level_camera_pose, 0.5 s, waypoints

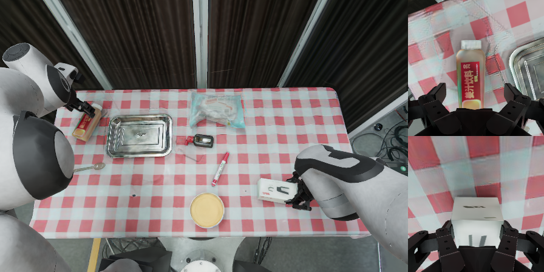R 286 836 137, -36 93 2, -16 -4 -99, 57. L -470 789 428, 1 100 2, 94 -1 -34, 85. Camera 884, -1 92 38, 100 1 0
R572709284464593502484496401057 L382697357501600502594499466085

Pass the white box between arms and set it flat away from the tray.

R572710285465594503484497401017 L381699356500600500595500467085
